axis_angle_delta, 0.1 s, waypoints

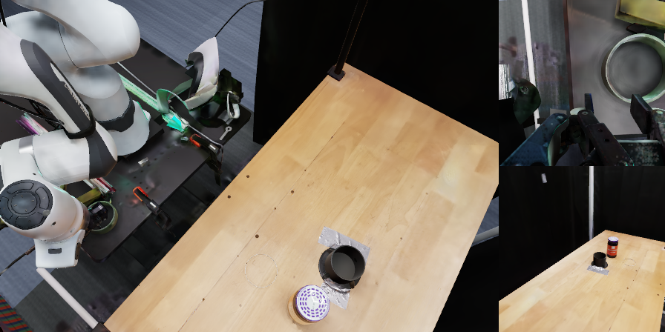R 157 -241 45, -25 0 -97, 1 100 -1, 43. Camera 593 -157 807, -31 36 -88, 75 66 1

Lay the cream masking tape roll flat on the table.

position: -1.2 -0.4 -0.6; rotation: 0.57 -0.80 -0.19 0.4; gripper: 4.3
